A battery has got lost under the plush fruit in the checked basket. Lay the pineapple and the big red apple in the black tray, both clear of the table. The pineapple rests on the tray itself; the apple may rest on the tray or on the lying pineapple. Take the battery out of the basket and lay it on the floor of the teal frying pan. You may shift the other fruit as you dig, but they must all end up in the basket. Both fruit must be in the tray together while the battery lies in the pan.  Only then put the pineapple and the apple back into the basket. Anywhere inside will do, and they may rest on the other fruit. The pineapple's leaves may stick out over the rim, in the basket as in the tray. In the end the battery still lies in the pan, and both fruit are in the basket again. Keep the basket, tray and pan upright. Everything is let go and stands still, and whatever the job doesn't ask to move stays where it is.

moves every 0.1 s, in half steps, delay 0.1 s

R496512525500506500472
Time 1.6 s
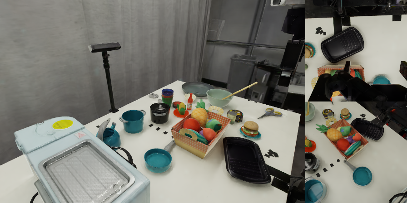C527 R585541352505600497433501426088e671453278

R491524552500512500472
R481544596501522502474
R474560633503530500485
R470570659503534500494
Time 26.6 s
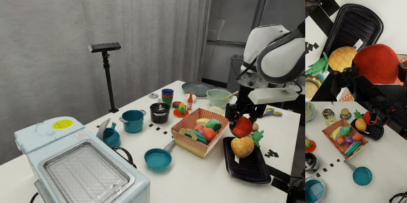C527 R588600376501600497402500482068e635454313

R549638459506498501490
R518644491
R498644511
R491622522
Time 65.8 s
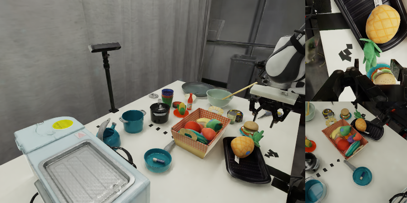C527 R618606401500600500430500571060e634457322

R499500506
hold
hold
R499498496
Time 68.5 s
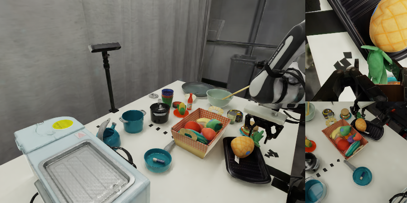C527 R619627401500600498433502574060e623469337

R501510514504500499460
R501510512504500499460
R503510510503500498460
R502510506502500499460
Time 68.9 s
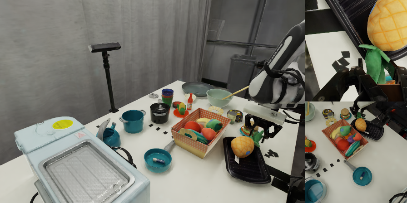C527 R619628402500600499433500574038e623469337

R501506504502500499462
R500504503502500499472
R498500501500500500479
R500500500500500500481
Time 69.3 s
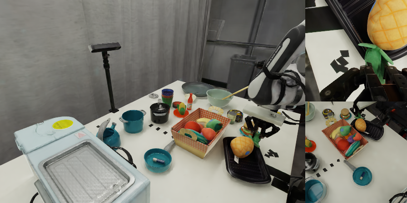C527 R619629403500600500433500574020e622470338

R500500500500500500481
R499500498500500500481
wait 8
R502466499
R502434499
R498380501
R494332495
R470304500495502504490
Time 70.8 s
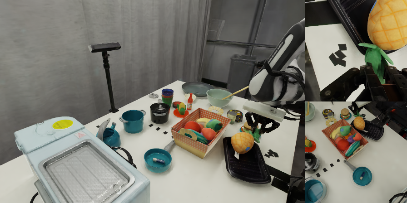C527 R619620407503600502432500573020e625466332

R454296504494502505490
R427328529494476505490
R408362558494452502490
R395416587493438498490
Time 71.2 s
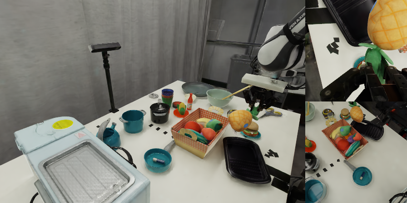C527 R608593413497600503425496566020e632458322

R387460610495430494490
R381494625496430491490
R379514636495432489490
R379526643493434490490
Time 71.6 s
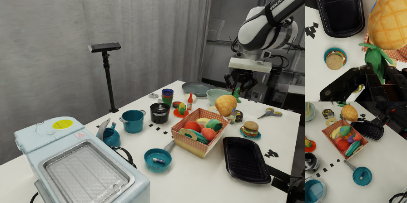C527 R589585428497600503406496535020e625463328

R377526647494434492490
R396558631492444493490
R414590613494454495490
R450614577494470495490
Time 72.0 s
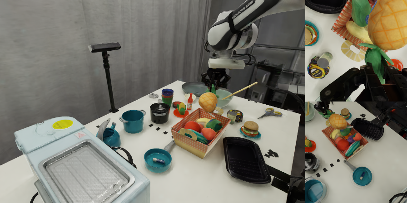C527 R571592446498600502400498505019e614479341

R478622548495484494490
R496598528496492495490
R501566522
R500536520
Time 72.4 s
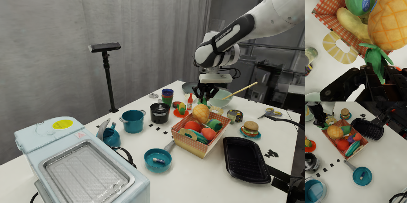C527 R568612450501600499400501498019e609492350

R500520517
R501504514
R501496512
R501492512
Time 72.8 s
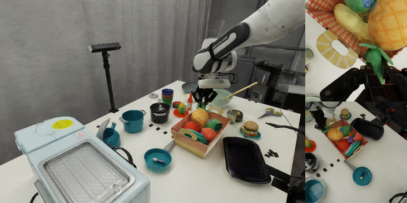C527 R568615450500600499400500498019e609496352

R503492510
R503492510
R504494509
R504494509
R505496506
R502498503
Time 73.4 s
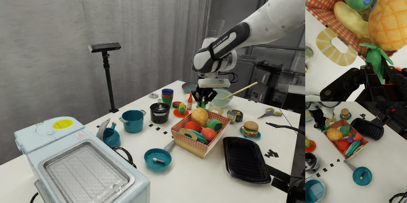C527 R568614452500600500400500498019e609496352

hold
hold
hold
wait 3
R503498498499500498540
